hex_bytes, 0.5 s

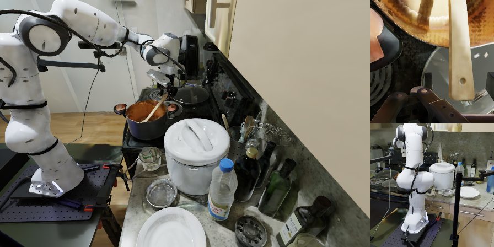R -115 477 907, -16 98 14, -77 -21 60, 62. Camera 639, 0 59 80, 100 0 0

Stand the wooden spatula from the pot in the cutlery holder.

7F87FE8097F880A7FA4BD
